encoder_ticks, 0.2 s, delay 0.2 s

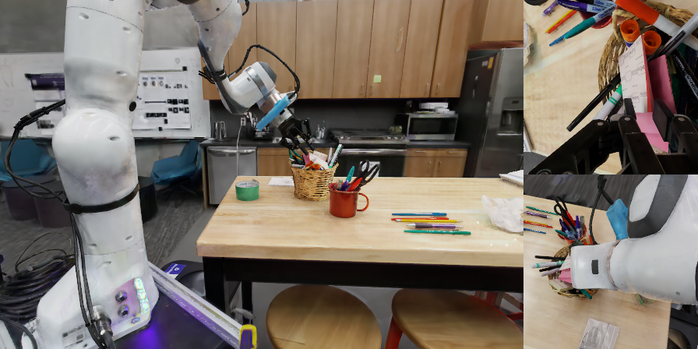R joints -24 11 30 -116 -56 120 25, 610 -94 163, 14 -65 -75, -16 73 -66, 25. Camera -191 -515 323, 76 59 -26, 61 -79 -1
1776,2178,2384,729,1415,3409,2330,25

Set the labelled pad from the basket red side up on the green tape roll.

1771,2191,2377,732,1405,3424,2332,25
